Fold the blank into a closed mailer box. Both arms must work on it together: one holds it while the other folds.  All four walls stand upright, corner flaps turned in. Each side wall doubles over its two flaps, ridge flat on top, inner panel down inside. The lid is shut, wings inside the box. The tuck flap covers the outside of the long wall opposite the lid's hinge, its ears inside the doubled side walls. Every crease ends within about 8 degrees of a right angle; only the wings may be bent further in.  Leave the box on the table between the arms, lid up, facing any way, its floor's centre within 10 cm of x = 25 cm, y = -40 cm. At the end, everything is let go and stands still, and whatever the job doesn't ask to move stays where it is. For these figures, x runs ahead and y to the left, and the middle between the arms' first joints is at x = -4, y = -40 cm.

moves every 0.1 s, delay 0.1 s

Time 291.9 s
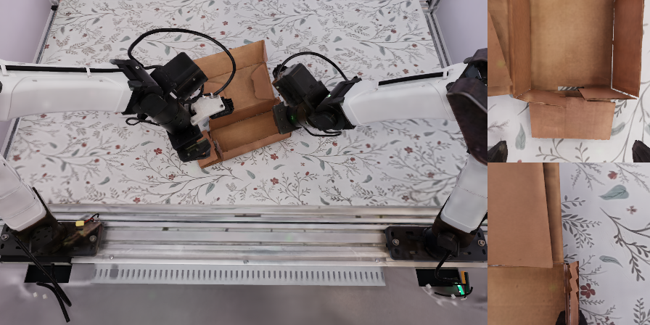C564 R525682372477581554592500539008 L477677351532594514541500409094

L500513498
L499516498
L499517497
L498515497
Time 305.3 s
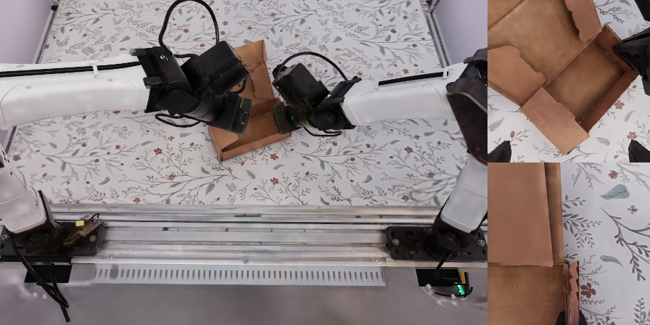C564 R525682372477581554592500539008 L493656355526586543594488468089

L471511499495448507500
L472519499495448508500
L473526499495449508500
L474522499497462508500
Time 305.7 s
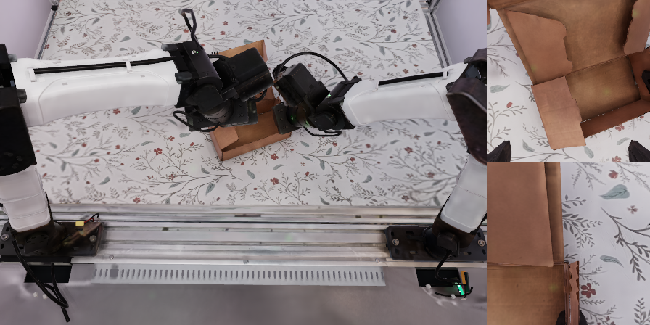C564 R525682372477581554592500539008 L492659355506590543598487515089

L475514498500476508500
L477503498502487507500
L482497500503493507500
L484497500503497507500
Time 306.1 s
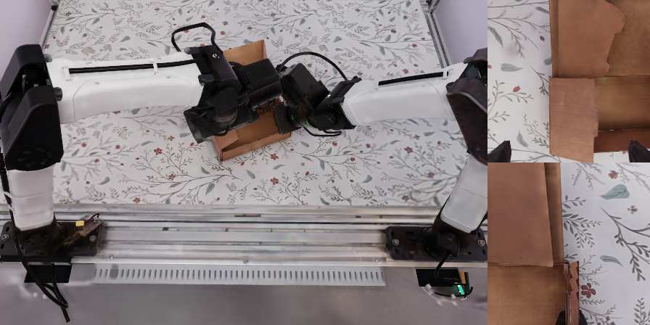C564 R525682372477581554592500539008 L490664354494592539591489539089

L485497500503498507500
L487498500502499506500
L490498500501500505500
L494499500501500503500
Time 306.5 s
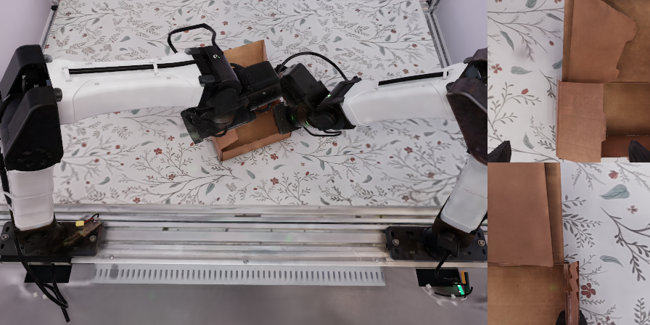C564 R525682372477581554592500539008 L487663354490591540591492541089

L497500500
hold
hold
hold
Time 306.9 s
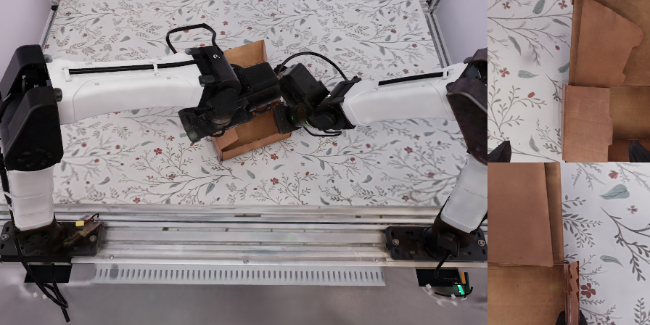C564 R525682372477581554592500539008 L486663354487590541591494541089

L500505499499501500460
L499509498499502501460
L498515498499502501472
L499519499
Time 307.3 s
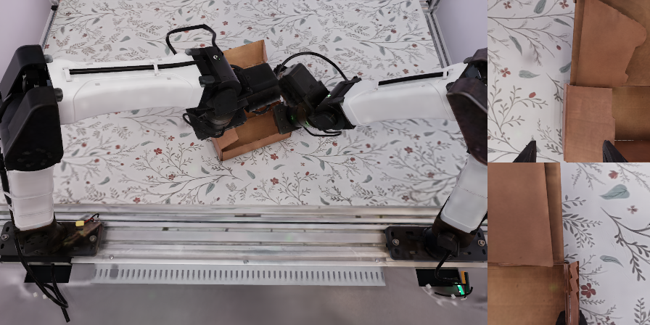C564 R525682372477581554592500539008 L485664354487590541591495541049

L502521500
L504522501
L505524501
L505526501
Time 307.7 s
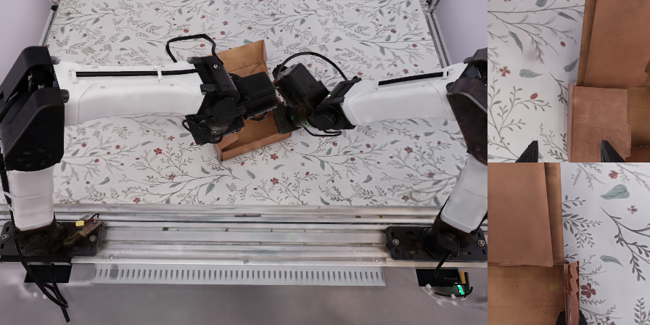C564 R525682372477581554592500539008 L484669354486590541591495541047

L505526501499502501500
L504527501
L502527501498502503500
L501526500498502503500
